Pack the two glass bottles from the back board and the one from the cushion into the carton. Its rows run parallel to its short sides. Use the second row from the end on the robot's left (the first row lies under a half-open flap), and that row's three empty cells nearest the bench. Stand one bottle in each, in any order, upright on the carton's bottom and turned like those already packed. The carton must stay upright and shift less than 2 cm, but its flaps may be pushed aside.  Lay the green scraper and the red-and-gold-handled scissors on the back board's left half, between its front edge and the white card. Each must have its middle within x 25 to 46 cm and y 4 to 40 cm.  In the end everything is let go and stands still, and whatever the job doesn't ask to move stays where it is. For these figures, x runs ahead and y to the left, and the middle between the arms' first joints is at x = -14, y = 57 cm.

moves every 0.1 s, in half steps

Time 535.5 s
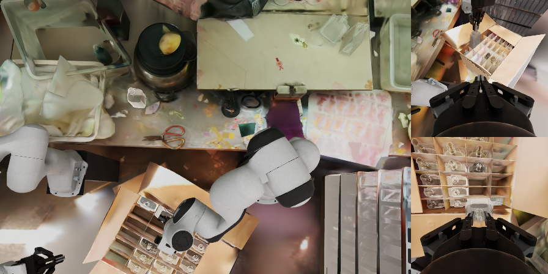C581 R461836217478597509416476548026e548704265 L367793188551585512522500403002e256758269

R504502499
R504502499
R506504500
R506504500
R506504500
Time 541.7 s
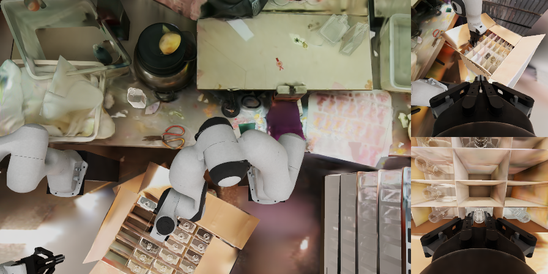C581 R453873219490599502413490548029e511728278 L367793188551585512522500403002e256758269

R493496504494502503516
R490494504496502504510
R490448504494502506500
R492402506494502506500
R494360509496502507500
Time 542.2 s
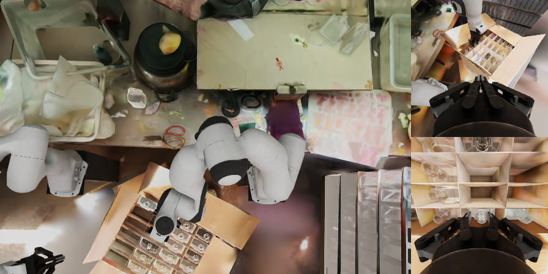C581 R454870217491600499413493549042e513727279 L367793188551585512522500403002e256758269

R499332518499502507500
R506324537504500507500
R512328548507498507500
R515340579509504506500
R510364592510506507500
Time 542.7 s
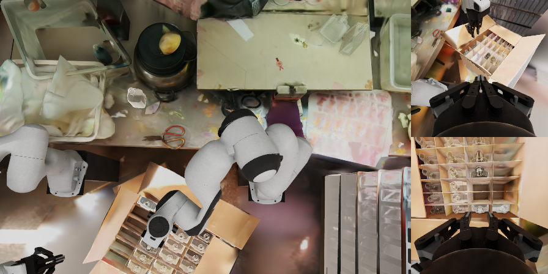C581 R453840216491599494414495551042e532712280 L367793188551585512522500403002e256758269

R510406600513508507500
R510448615516514504500
R512476619516518501500
R509478647511530497500e550494561
R502476671506538494500
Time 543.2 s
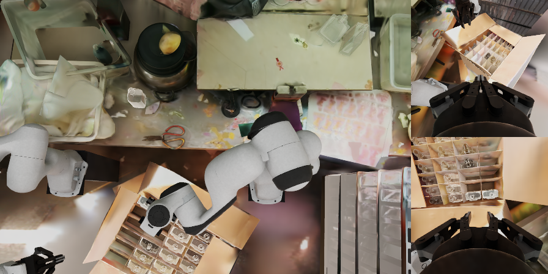C581 R454828231490599501418491557042e549704276 L367793188551585512522500403002e256758269

R497470685499544496500
R500470685493548496500
R502472680491548494500
R502490674493548496500
R498504673496550496500e523512554
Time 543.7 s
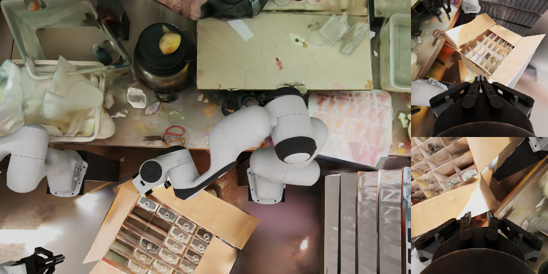C581 R451822268494600502440495580042e556706294 L367793188551585512522500403002e256758269

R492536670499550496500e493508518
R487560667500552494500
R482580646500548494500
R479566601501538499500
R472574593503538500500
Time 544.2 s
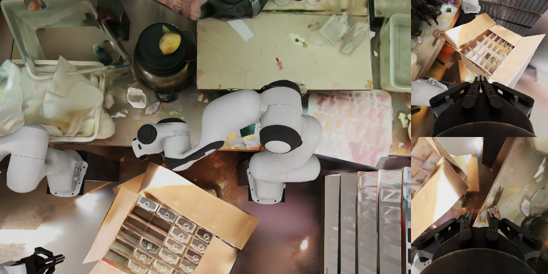C581 R451835295501600499465501594042e551710302 L367793188551585512522500403002e256758269

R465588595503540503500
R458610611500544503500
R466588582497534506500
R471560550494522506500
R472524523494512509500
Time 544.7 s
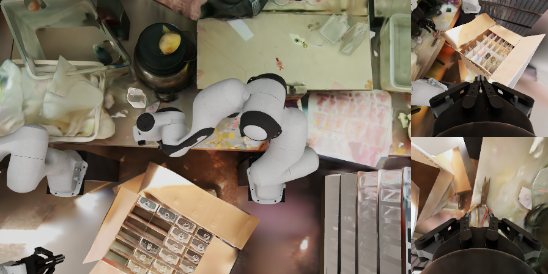C581 R449851309504600499484501599042e542718310 L367793188551585512522500403002e256758269

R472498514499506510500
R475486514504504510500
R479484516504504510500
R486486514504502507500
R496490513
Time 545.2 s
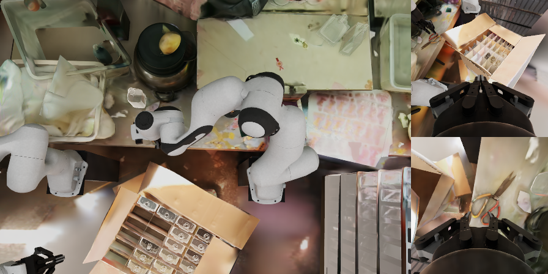C581 R445850309501600499485501599042e541720312 L367793188551585512522500403002e256758269

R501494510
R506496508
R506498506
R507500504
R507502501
